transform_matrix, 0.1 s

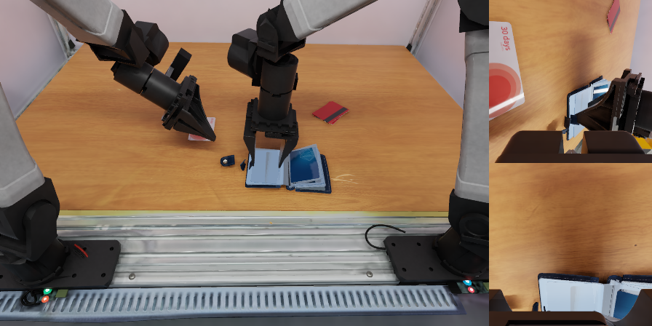R 204 -33 19, 0 4 -100, -11 -99 -4, 47. L 230 78 64, -7 -81 -59, -5 -59 81, 0. Camera -196 31 425, 70 -3 -71, -3 -100 2
right matrix: 0.994 -0.113 -0.002 0.204 -0.113 -0.993 0.039 -0.033 -0.006 -0.038 -0.999 0.019; gripper: 0.047
left matrix: 0.996 -0.050 -0.075 0.230 -0.090 -0.586 -0.806 0.078 -0.003 0.809 -0.588 0.064; gripper: 0.000

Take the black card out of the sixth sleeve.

right matrix: 0.995 -0.103 0.007 0.200 -0.102 -0.975 0.195 -0.036 -0.013 -0.195 -0.981 0.033; gripper: 0.042
left matrix: 0.996 -0.040 -0.083 0.226 -0.091 -0.580 -0.810 0.054 -0.016 0.814 -0.581 0.053
